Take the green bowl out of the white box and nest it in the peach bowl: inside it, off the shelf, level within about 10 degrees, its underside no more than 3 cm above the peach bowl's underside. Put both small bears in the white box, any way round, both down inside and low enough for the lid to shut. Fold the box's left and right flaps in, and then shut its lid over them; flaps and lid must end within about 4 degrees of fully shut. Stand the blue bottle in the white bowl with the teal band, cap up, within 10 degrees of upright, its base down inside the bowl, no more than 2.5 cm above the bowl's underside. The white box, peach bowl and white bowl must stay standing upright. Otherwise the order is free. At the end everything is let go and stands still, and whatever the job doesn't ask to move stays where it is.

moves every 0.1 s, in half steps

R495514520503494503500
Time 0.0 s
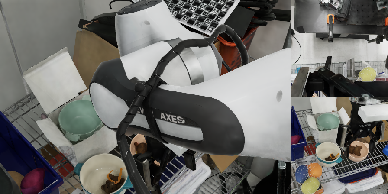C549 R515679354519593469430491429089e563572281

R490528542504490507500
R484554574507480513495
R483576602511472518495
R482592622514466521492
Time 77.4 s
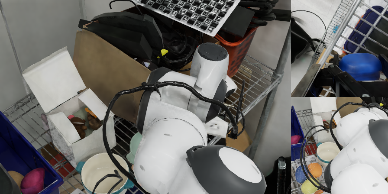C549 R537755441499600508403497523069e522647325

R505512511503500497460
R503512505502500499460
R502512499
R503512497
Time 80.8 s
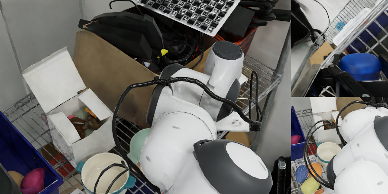C549 R546752441499600510400499502068e523643326

R492466486500496506490
R492468484500496506490
R492474484
R492486486
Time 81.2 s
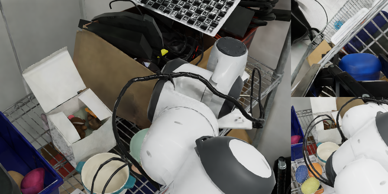C549 R545748440497599510400497500068e523640325

R495496489
R498504492
R501508498
R502506501
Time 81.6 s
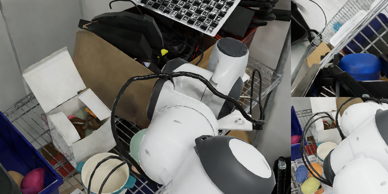C549 R545748438496599510400496500068e522639324

R502502506
R502502508
R502502508
R502502508
R502502508
R502502508
R502502508
R503502505
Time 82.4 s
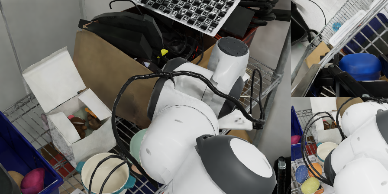C549 R544747439496599509400496500068e522639324

R503504503
R502504501
R502504499
hold
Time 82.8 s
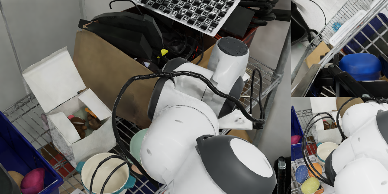C549 R545748439496599509400496500068e523639325

hold
hold
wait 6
R503500497499490498490
R510500497499480496490
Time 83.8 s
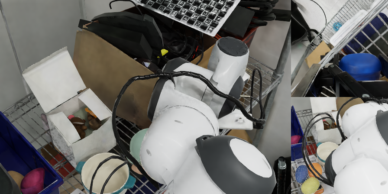C549 R545748439496599509400496498068e523639325

R521500494498458494490
R533500493496440491490
R542500493495426489490
R547500496495420489490
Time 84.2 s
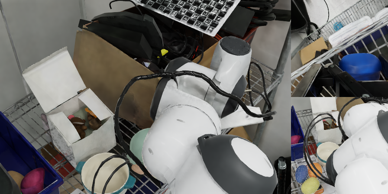C549 R548748439498600508404500471068e523639325

R544500501497416488490
R537500507497414490490
R528502513499414490490
R523504519499414490490
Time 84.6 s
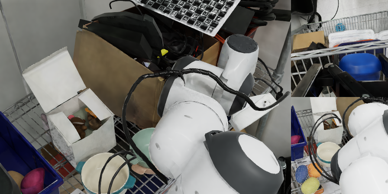C549 R554748439500600507424505436068e526640327

R519506524500414492490
R516508531502414491490
R515508535502412493490
R516508539504412493490
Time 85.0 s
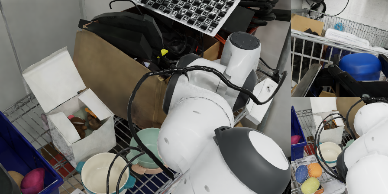C549 R556749442500600507457506410068e529640329

R515508542507412494490
R513508544507412494490
R510510545507412496490
R508510547507414496490
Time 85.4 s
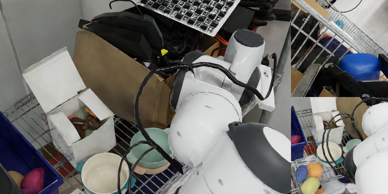C549 R557749446498600508498508400068e533641332

R504508548508416498490
R504508548508418498490
R503504545506428498490
R503500543506438498490
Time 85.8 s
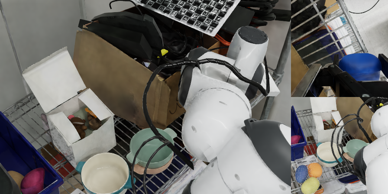C549 R558750451496600509535510407068e539643336

R500514533504454499490
R498530523502466499490
R498530515500478500490
R499522511500484500490
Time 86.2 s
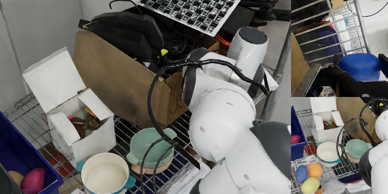C549 R558753453495599509548510413068e542646337

R499510511502490499490
R498500509502492501490
R500500508501494502490
R500500506
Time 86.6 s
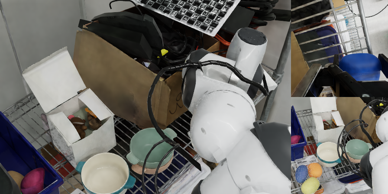C549 R558754454495599509550510414068e543647338

R502500506
R501500504
hold
hold
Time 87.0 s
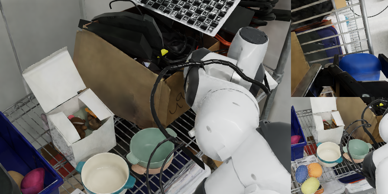C549 R558754454494599509552511415068e544648338

hold
hold
hold
R499498498502500499519
R499498498502500499519
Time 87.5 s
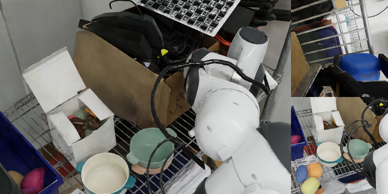C549 R558754454494599509552511415071e545648338

R499498498502500499519
R499498498500502500512
R501496498
R501494498
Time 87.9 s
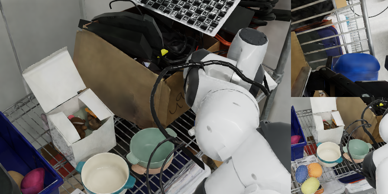C549 R558755454494599509552511415087e544648338

R501494498
R499496498
hold
hold
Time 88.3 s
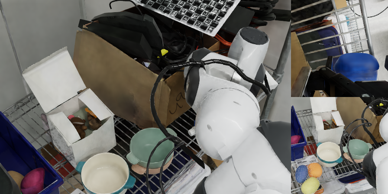C549 R558754454494599509551511415087e544647338

hold
hold
R497482490
R495466483
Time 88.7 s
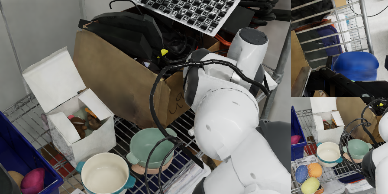C549 R558754454494599509551511415087e543646338

R485446473507502494500
R477432467512502491500
R466432455521504484489
R457438445528504480489
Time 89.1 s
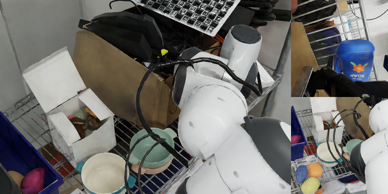C549 R554746451499599516550514415080e534638332

R452458442533508477483
R449476441537510474491
R451490447539512473482
R453494454542514472490
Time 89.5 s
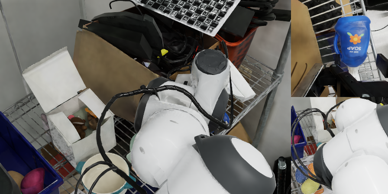C549 R543743442512594532551522417060e518633318

R457492464543514474483
R464490474541514475491
R474484488537512476488
R482478501534510479495
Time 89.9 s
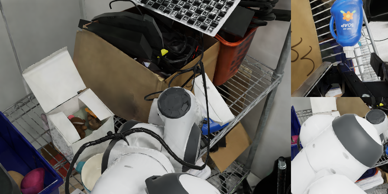C549 R535744434524586546550529418044e506637305

R490486509529508484494
R493498514526506487500
R499500521518506491500
R505496528515504494500
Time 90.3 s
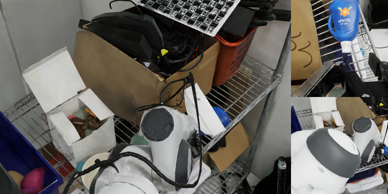C549 R533745431530580551550532420040e502642298

R504490532512502497500
R503486534510502499500
R498484533508502500500
R498486532508502500500
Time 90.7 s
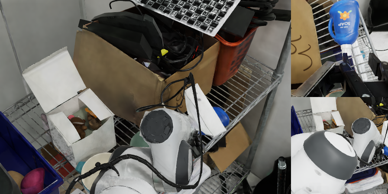C549 R535744432532579553550534420040e501644298

R494492526506500500500
R494500518
R494506510
R498506507
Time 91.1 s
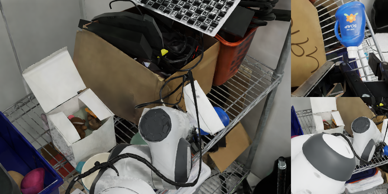C549 R534744435532577555550535421040e501646298

R501502504
hold
hold
hold
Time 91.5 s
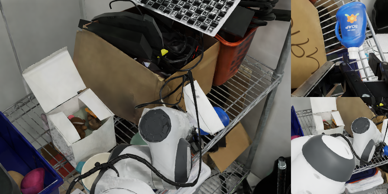C549 R534744435532577555550536421040e501647299

hold
R497500497
R497500495
R497500495
R497500495
R497500495
R497510503499494498500
R498518509499488496500
R500528516498484494494
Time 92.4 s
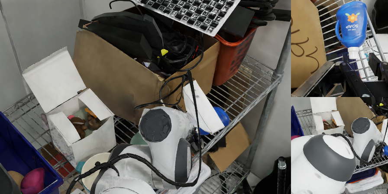C549 R534745435532577555552534422039e502648299

R502536524500482494494
R509540533503486495500
R512542538503490497500
R515538535503492497500
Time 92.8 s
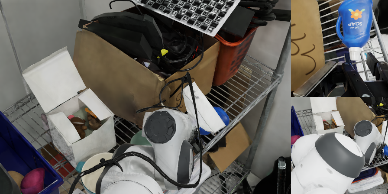C549 R535750438529578555556533424034e504649304

R516534529505494497500
R511526520505496497500
R505520513505496497500
R503514510505496497500
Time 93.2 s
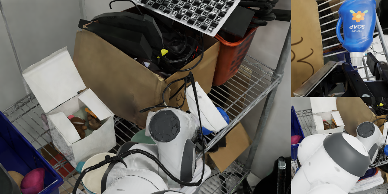C549 R536752440529578555556533424034e506650307

R502512508505496497500
R504510507505496497500
R506510507505496495500
R505510505505498495500
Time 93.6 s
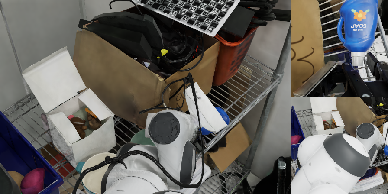C549 R536753441529577557557534425034e506651307

R503508505
R501504504e503502505
Re503496505
hold
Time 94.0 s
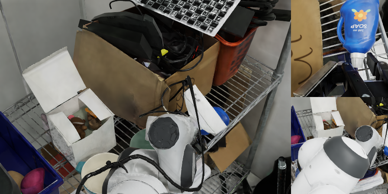C549 R536754442530576558559534426034e506653307

R500496500
R499496498
R499496496
R499496496
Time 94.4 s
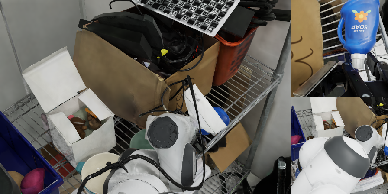C549 R537754442530575558558534426034e506653308

R499496496
R499496496
R498498494
R500498494
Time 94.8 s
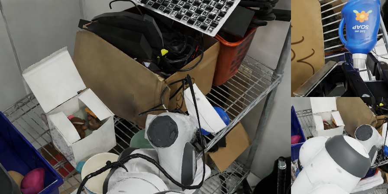C549 R536753442530576558558534426034e506653308

R500500494
R502500493
R503500495
R503500497
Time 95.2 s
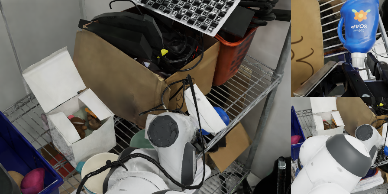C549 R536753442530576558557534426034e506652308

hold
hold
hold
hold
R498500501500498500466
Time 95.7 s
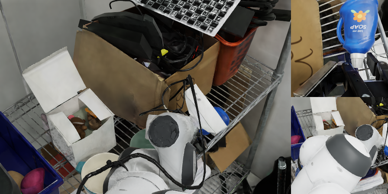C549 R537753441530576558558534426032e506652308

R498500501500498500466
R498500501500498500469
R500500500500500500478
R500500500501500502480
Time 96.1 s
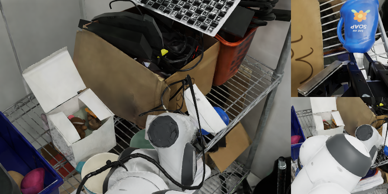C549 R536753441530576558558533426020e506651308

R500500500501500502480
R500500500501500502480
hold
hold
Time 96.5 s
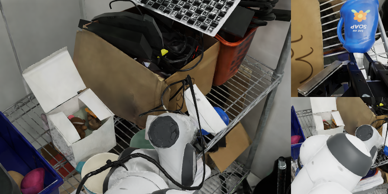C549 R536753441529576558558534426020e507651308

hold
hold
hold
hold
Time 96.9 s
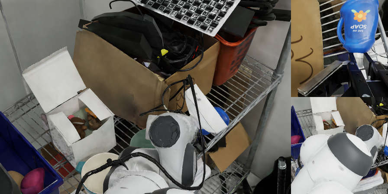C549 R536753441529576558558534426020e507651308

hold
hold
R502480493
R506460484
R506430474499502502490
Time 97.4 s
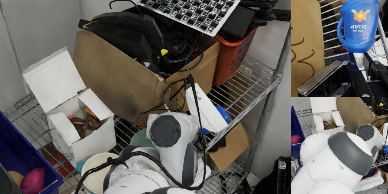C549 R537751441529576558558534426020e506649308

R503408464499504504490
R479384450498510517490
R459368438499516527490
R442358428499522537490
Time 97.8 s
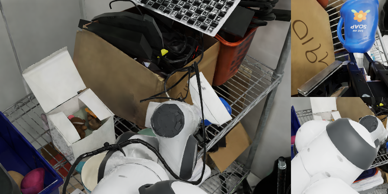C549 R534736438525576560553541425020e505636303

R433358418495526545490
R435362418496532555490
R438366419495536561490
R446380429495538567490
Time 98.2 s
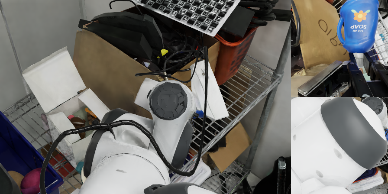C549 R524715430514580559531553421020e507617292

R450392436495538569490
R455404446495538569490
R454410452495538569490
R453412454495538569490
